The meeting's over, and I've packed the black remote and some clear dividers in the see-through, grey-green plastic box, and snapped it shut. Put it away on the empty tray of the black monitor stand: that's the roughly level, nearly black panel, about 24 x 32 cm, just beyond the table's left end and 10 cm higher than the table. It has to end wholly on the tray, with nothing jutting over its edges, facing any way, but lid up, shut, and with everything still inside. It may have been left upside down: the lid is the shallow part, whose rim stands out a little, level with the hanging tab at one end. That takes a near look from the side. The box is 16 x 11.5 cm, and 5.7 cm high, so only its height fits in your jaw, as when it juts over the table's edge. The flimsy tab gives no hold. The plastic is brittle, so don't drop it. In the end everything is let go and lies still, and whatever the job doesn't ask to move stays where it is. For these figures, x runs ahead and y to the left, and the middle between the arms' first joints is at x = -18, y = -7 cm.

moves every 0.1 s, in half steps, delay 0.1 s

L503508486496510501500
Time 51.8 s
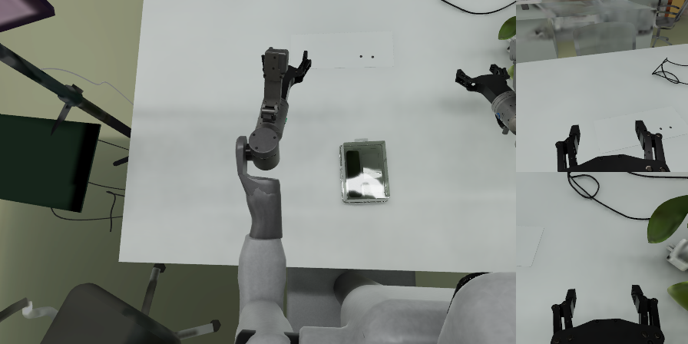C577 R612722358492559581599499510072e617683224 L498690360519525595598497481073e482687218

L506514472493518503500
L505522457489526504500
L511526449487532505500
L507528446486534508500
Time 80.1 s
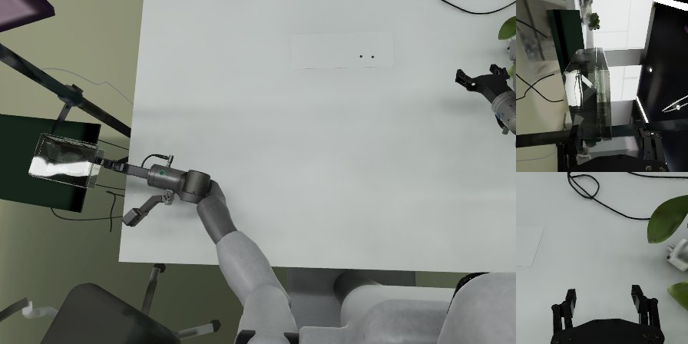C577 R612722358492559581599499510072e617683224 L375712303403496525503400496071e484687225

L477490496e474498493
L463500505e462494508
L454498509
L447496512
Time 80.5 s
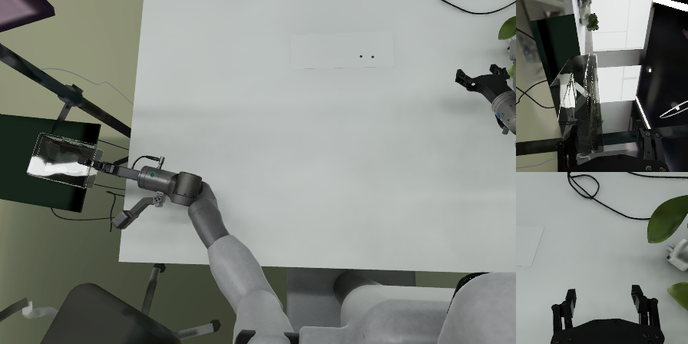C577 R612722358492559581599499510072e617683224 L369708302403495526504400496071e479686223

L440496510
L437496509
L437496509
L447496507
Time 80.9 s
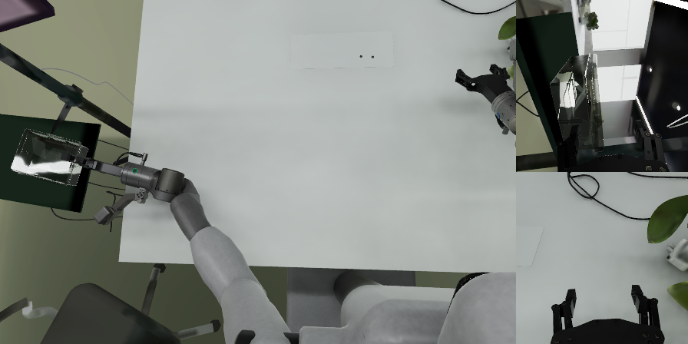C577 R612722358492559581599499510072e617683224 L358708305404495526504400496071e471683229

L453496505
L490496497
L524492489
L554490484
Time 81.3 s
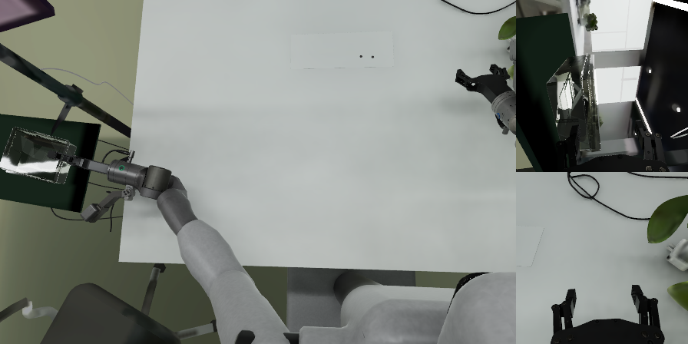C577 R612722358492559581599499510072e617683224 L351706306403495525504400496071e466681233

L561480481
L562460483
L559446482
L548430486
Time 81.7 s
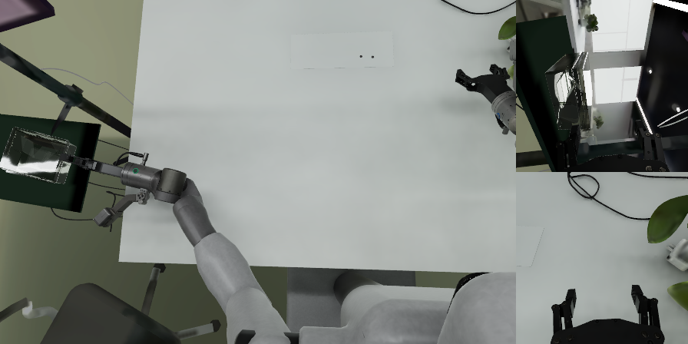C577 R612722358492559581599499510072e617683224 L362703303403496525503400496071e474685224

L537424490
L519450495
L507482497
hold
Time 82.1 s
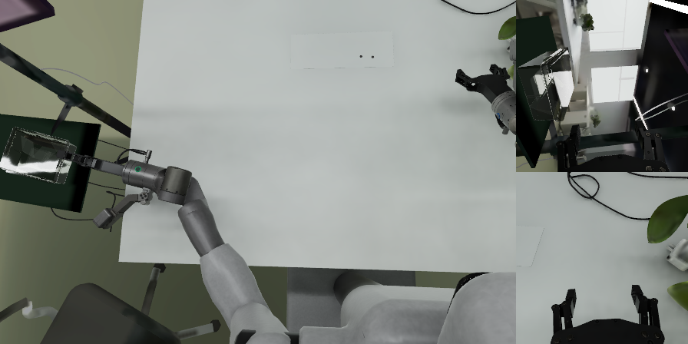C577 R612722358492559581599499510072e617683224 L370690301403495525504400496071e477686216

hold
hold
hold
hold
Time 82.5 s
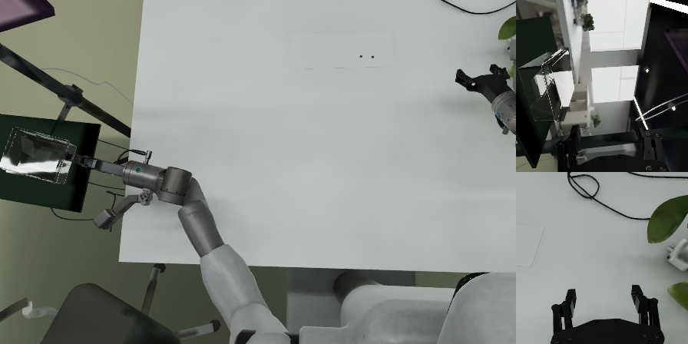C577 R612722358492559581599499510072e617683224 L370690301403495525504400496071e476686215

hold
hold
hold
hold
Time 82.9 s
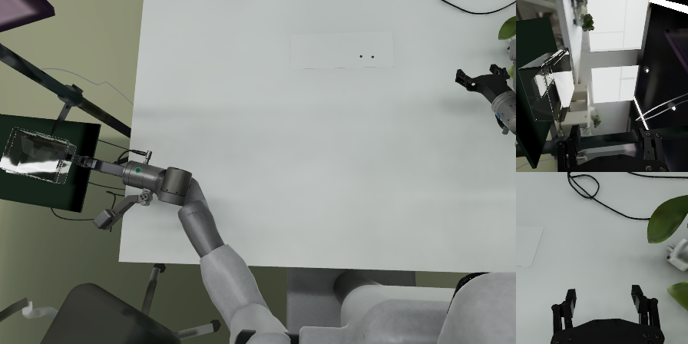C577 R612722358492559581599499510072e617683224 L370690301403495525504400496071e476686215

hold
hold
hold
hold
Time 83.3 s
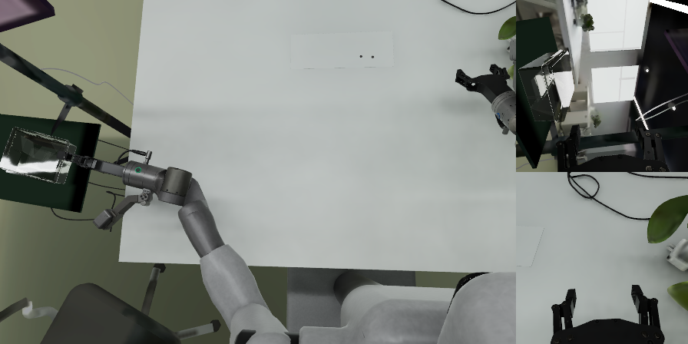C577 R612722358492559581599499510072e617683224 L370690301403495525504400496071e477686215

done
